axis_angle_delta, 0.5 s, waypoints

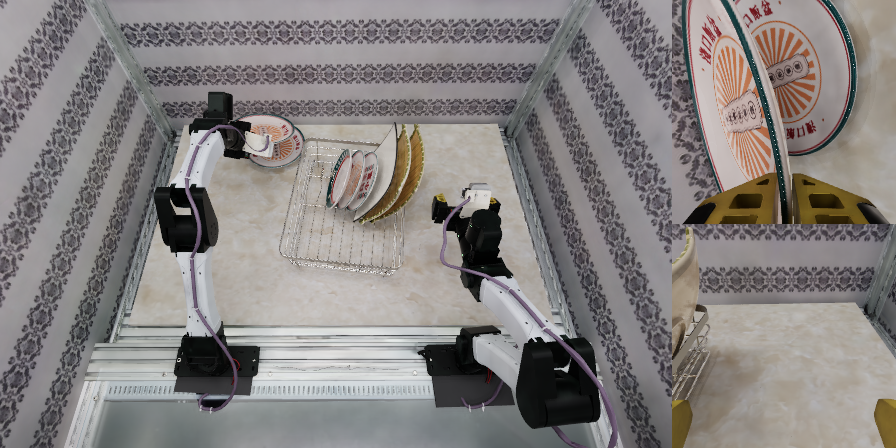R 349 -301 187, 97 -8 -25, -7 -100 2, 93. L 582 262 135, 56 -20 -81, -78 19 -59, 4. Camera -159 6 956, 50 1 -87, 0 -100 -1

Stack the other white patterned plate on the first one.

right position: 0.0 0.0 0.0; rotation: 0.19 -0.97 -0.12 0.1; gripper: 9.3
left position: 1.0 -1.1 -1.8; rotation: 0.36 -0.77 -0.53 3.1; gripper: 0.0
